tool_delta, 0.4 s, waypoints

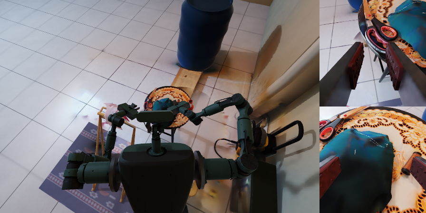R 83 1124 642, -33 69 64, 89 0 46, 69. L -202 1138 630, 48 61 63, 79 0 -61, 21. Camera 1241, -2 87 49, 100 2 0

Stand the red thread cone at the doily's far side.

R462636438485511514501 L500500500500500500499
